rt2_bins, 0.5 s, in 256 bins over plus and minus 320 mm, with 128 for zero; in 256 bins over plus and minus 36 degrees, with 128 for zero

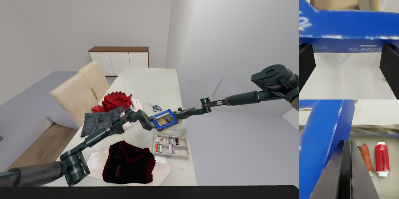R 686 -230 99, 49 51 -71, 57 -80 -18, 0. L 598 -29 90, 25 -55 -80, -90 -43 1, 59. Base. Camera 104 0 780, 76 -1 -66, 0 -100 0

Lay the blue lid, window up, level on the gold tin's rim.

0 136 120 129 128 127 134 255 133 119 128 128 128 135 64 128 128 128
